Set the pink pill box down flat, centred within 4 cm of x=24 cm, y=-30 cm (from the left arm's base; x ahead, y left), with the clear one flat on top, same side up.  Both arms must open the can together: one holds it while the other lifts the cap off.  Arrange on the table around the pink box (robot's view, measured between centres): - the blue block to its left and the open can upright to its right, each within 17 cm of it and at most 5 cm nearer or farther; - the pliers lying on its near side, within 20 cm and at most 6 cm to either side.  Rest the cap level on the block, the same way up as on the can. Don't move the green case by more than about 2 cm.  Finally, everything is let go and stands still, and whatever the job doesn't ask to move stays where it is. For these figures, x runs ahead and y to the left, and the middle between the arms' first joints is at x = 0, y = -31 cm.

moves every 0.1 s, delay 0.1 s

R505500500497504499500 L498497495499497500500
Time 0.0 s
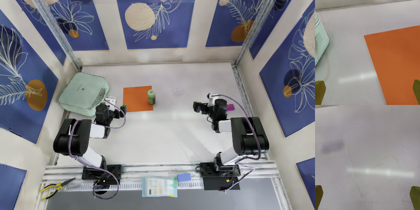C559 R559723388478547585597518515093 L428722387514542590599503483093

R509501499495509498500 L496494490498495500500
R520501498488519497495 L489484477494486500500
R530495500484528496495 L484474466492479500500
R536491502481535498493 L472471451487469499493
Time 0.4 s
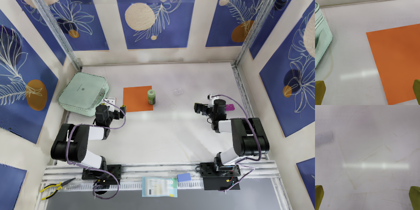C559 R562726387487555582599516505090 L427719384510543590599503488093

R541494499478539499500 L458481438481460498493
R544503491475541501494 L443497431474454497493
R544509485472542503500 L434502429473451496500
R543514482471543506494 L427511428473451495494
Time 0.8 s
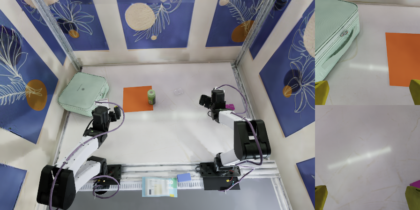C559 R573722390513568572594514470082 L420707370485552584598498518085

R543517480471543508500 L424515426475452494500
R544516476472544511494 L423516426477452492494
R543514475473544512500 L429512428481454490500
R540512475475543515495 L437509430485458488495
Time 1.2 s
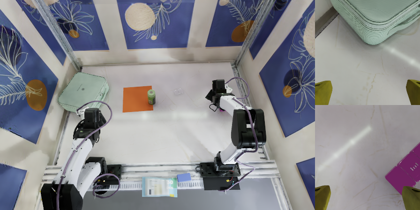C559 R584725390528585545574511433075 L397711350456571555578501562077

R535512474476542516500 L446508432488462486500
R531512473478541519495 L455509434491465484495
R525512473480540522500 L461508437493468483500
R516510474484533520500 L470510436495471483495
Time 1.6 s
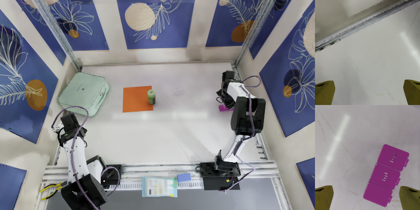C559 R598727389528594519539507408069 L376715328447582521539502592072

R508508476486526518500 L477513435496473482500
R497505478489516513500 L490514435499473482494
R492503483491510509500 L498512438501473482500
R491502485493505506500 L507511438503472482494
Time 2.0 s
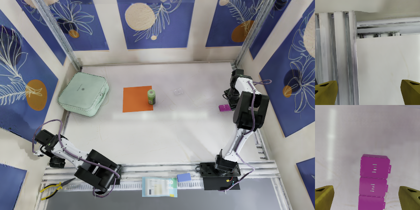C559 R603729386518598506515503401068 L367721304459591497499502600065

R493501488494504505500 L512512437505470482500
R494501489494503504500 L516511443506473484500
R495501489494502504500 L518509451507478486500
R495500489494502504500 L514504469506487490500
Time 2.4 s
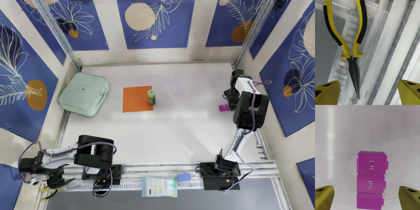C559 R602729386516599505513503401068 L369726281478597488460502592061

R495500489494502504500 L510500480505493493500
R496500489494502503500 L506497494504499496500
R496500490494502503500 L504495500503501498500
R496500490494502503500 L504495502502502498500
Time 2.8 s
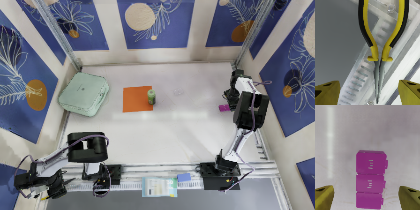C559 R602729385516599505513503401068 L372728274485598489450502587061

R496500490494502503500 L504495503502502498500
R496500490494502503500 L504495502502501498500
R496500490494502503500 L504495502502501498500
R496501491495502503500 L504495502
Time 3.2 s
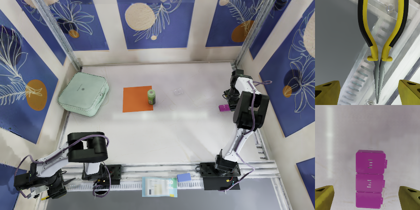C559 R602729385516599504513502401068 L372728274485598490451502587061

R497502491496501503500 L504495502
R498502493497501502500 L504495502
R499501495 L504495502
R499501496 L503495502
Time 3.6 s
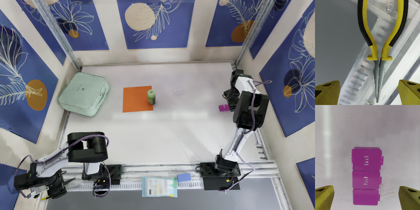C559 R601729384514599501512500401068 L372728274485598490451501587061

R500501496 L503497502
R500501496 L502498501
R500501496 L502499501
R500501496
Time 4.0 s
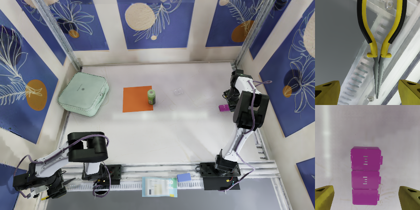C559 R601729384514599501511500401068 L372727274487599491451501587061

R500501497
R500501497
R500501497
R500501497
R500501497
R500500497
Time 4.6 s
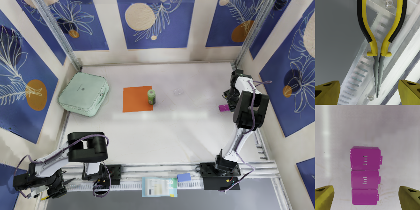C559 R601729384514599501511499401068 L373727274487599491451501587061

R500500498
hold
hold
hold
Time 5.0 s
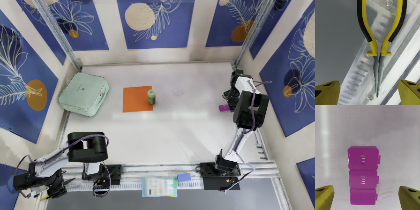C559 R601730383513599500511498401068 L373727274487599491451501587061

R499502500 L497501499
R498505501 L495503499
R498505502 L494503499
R497507503 L492505499
R496508504 L490506499500501501500
R496508505 L489506499
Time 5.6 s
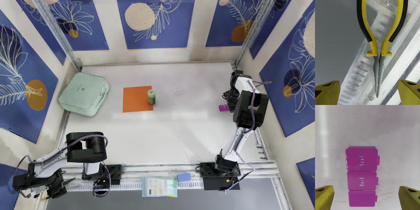C559 R601731383513599498510497401068 L373728274488599492451502587061

R496509506501500499500 L487506499
R496510507 L485506499
R496510508 L486506499
R496510509503500499500 L485506499499501502500
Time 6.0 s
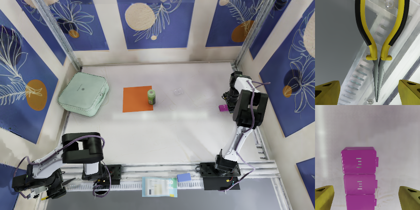C559 R601733382512599496509495401068 L371729274489599492451502587061

R496510510504500499500 L484505499
R496510509504499499500 L484505499
R496512508503499499500 L485506499499501503500
R496513506503499499500 L486507499499501503500
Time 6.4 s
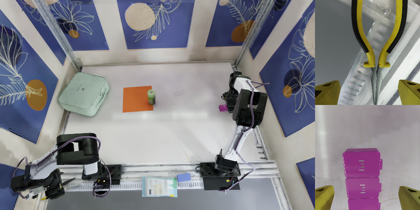C559 R601734384512599497508496400068 L369730274490599492452502588061

R495514504 L487507500
R495515503 L488509500
R495515503 L489511500
R495515503 L491511500
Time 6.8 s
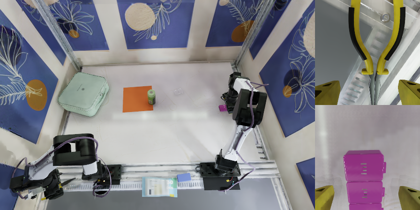C559 R601736384513599498507497400068 L367732273489599492452501588061

R495512503 L493512501
R495509503 L495514502
R495508503 L498515502
R495508503 L500517503
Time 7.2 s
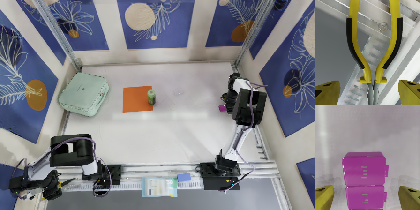C559 R601738384513599498507497400068 L365733273486599492452501588061

R495508502 L502519503
R495508502 L502518503
R495508502 L502518503
R495508502 L502518503
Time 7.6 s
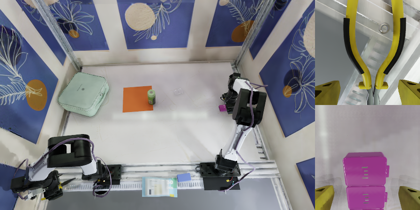C559 R601738384513599498507497400068 L365735273486599492453501588061

R495508502 L502518503
R495508502 L502519503
R496506502 L502518503
R498503502 L502518503
